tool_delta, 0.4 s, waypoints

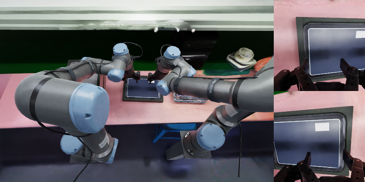R 140 852 533, -17 98 0, 98 17 -3, 71. L -23 845 539, 17 99 -1, 98 -17 -4, 71. Camera 943, 1 87 48, 100 -2 0

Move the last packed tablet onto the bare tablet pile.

R500500502500500500499 L499499509500500500499
